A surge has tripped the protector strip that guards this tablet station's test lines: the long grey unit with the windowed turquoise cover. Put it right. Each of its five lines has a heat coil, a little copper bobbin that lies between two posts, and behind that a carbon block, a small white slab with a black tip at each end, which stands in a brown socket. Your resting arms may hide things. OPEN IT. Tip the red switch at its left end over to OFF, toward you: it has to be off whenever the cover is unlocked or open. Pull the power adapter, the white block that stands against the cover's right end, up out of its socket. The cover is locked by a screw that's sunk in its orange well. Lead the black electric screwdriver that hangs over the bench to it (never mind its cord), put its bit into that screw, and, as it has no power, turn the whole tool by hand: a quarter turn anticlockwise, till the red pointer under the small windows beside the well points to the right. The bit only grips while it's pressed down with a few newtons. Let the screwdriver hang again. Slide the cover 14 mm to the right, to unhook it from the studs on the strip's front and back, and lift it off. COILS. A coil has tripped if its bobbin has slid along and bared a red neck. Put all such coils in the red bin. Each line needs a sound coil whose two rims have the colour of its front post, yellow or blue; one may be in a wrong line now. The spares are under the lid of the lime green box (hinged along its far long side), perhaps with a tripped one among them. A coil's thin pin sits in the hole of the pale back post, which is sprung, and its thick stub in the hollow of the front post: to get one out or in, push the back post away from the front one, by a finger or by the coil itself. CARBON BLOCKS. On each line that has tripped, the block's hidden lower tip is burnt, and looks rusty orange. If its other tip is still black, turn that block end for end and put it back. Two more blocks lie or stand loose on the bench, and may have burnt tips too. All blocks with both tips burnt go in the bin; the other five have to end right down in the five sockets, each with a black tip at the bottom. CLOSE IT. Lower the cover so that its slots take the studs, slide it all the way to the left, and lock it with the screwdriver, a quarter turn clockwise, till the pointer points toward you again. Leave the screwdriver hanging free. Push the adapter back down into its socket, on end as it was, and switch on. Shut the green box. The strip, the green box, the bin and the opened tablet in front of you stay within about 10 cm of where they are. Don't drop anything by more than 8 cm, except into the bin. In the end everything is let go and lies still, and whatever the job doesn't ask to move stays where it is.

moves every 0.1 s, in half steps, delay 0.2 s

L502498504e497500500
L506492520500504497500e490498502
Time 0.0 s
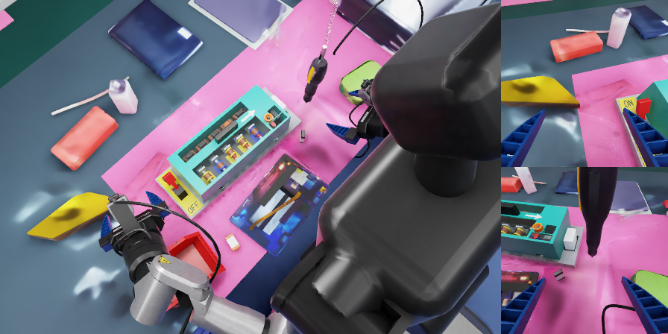C571 R556753375436559549560499580102e658684318 L425756316459558571586497552102e513720241

L512482542503508494500e476498505
L520470563503510491500e463496507
L529466574501512490500e456492508
L536462581500514489500e447490510
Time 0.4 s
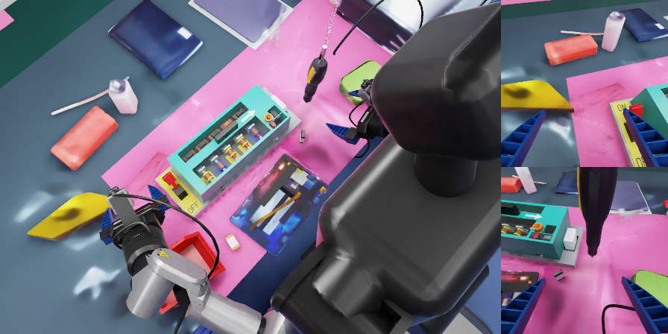C571 R556753375436559549560499580102e658684318 L427753322463558572587493549102e510720241

L543464582497514489500e441486513
L549464579493514487500e434480515
L551468571490512488500e431476517
L548474557484510491500e430470516
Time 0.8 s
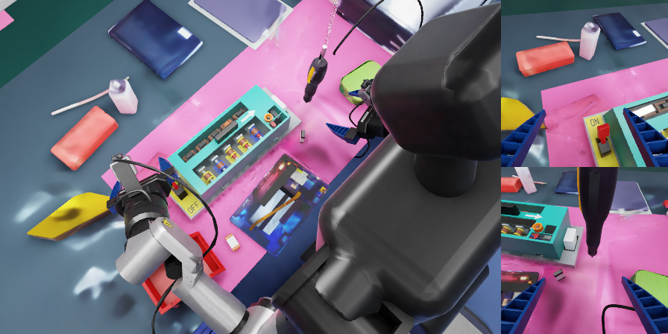C571 R556753375436559549560499580102e658684318 L435747337475562574589485543102e500717243

L547482544481506491500e431466517
L538486530480502495500e433462516
L529492516477496498500e437458515
L520496502476492499500e440456514
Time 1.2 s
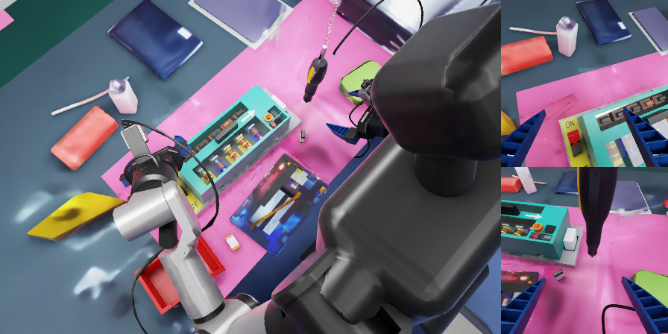C571 R556753375436559549560499580102e658684318 L445743348484572567589481541102e486711246

L510498493477490503500e444454513
L497498483478486506500e451454511
L489500476480484506500e458456510
L485498475485484508500e463460507
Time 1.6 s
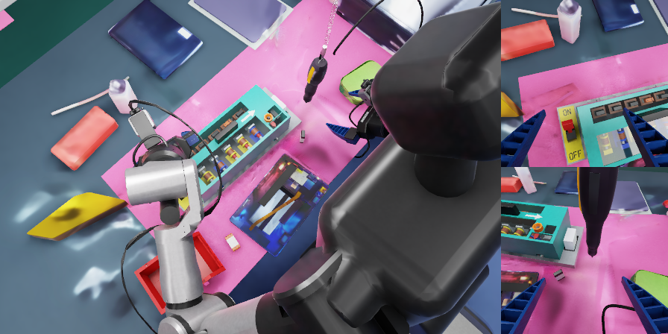C571 R556753375436559549560499580102e658684318 L448742347480582553585487551102e474703249

L481498474486484509500e470464505
L481496476489486509500e476470505
L485496483492490506500e483478503
L491496489496496504500e490486502
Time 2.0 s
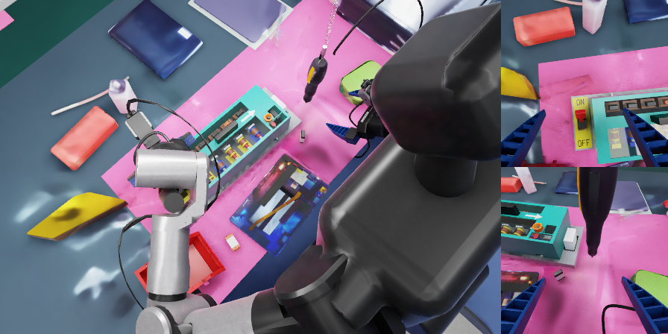C571 R556753375436559549560499580102e658684318 L445742342470586541578497563102e467695250

L496498496e494494500
hold
hold
hold
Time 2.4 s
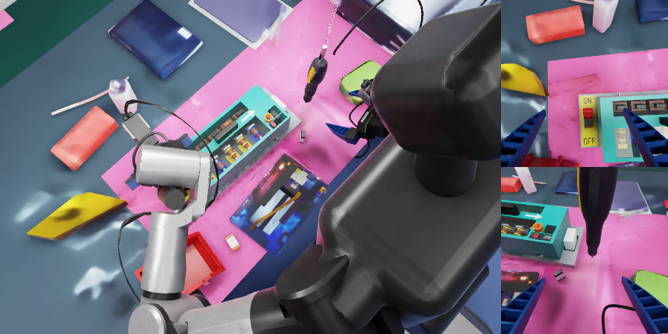C571 R556753375436559549560499580102e658684318 L443742340467587538576500565102e465693250

hold
L497512503493498493460
L497526506486498489460
R470508491495486487469 L496530507484498488460
R439516483491472475469 L499530507485500486460e478464537
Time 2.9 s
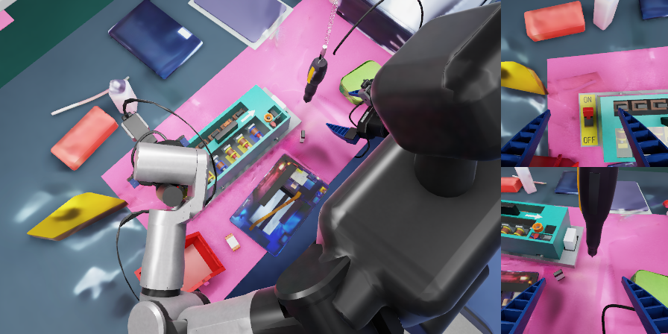C571 R556753375436559549560499580102e657685320 L443744340469589534575501566079e465692252

R400506477478480471482 L496530507484498485460e476456537
R386504472462496467500 L487528505483498489460
R387486473457520473500e296640585 L495528509484500488475
R398474486458540474500e271612553 L499530507484500485492
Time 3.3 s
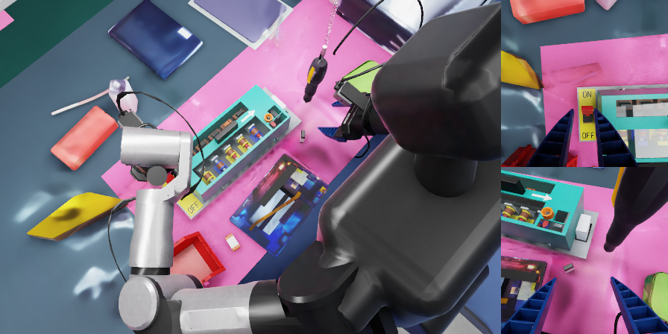C571 R546758371445577533552500585072e648696338 L442750341478595524575501567017e462687260

R413466493463556478500e277574532 L497530506484498485500e496470551
R427460505471560484500e324488634 L497532506484498485500e496464554
R442462517480562486500 L492548503490498493500
R466466542488568478500e380356720 L499566501494498497500
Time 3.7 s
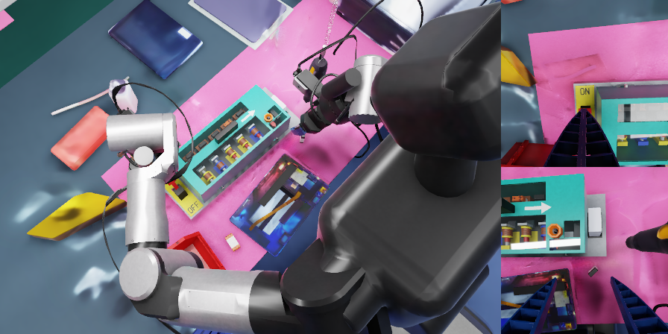C571 R531755368469593521576511564072e611713352 L442757342489599512574500567000e463684270

R469462559492580476500e376354669 L512568490
R471458574495588476500e382364616 L518558481
R471462580497588480500e403394571 L523524472e489496473
R470470576500578486500e430428533 L530496468e478480462
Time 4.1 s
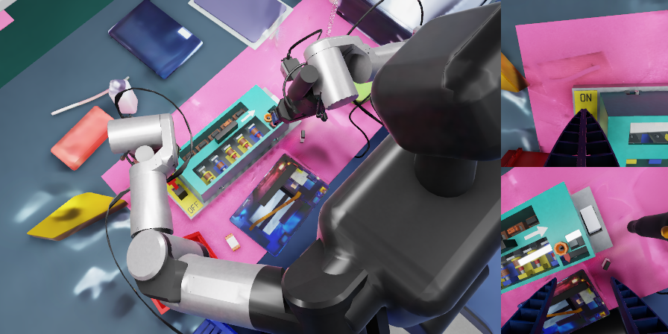C571 R524751370488598518596507526072e591698379 L442768342491599509574501568000e464685274

R482498563497570492500 L529482464
R487514557496568493500 L533486462
R497544550491570495500 L534496461
R500566547490570496500e487496499 L536504459
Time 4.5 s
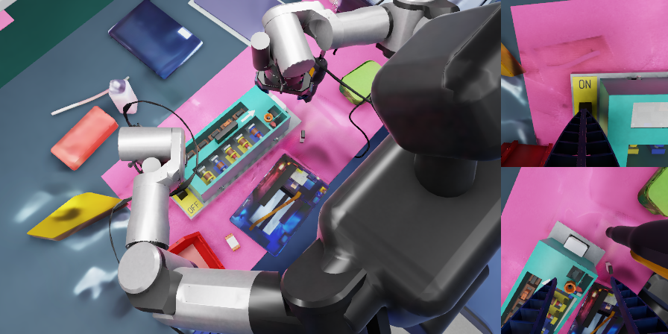C571 R520747383506598517597499476072e578685387 L446768337491599509573501568000e462683268

R508576535489558497500e494496500 L534512458e489486468
R511570535493546496500 L533518459e491486472
R508542518496526499500 L518510475
R506516503499508499500 L508504491
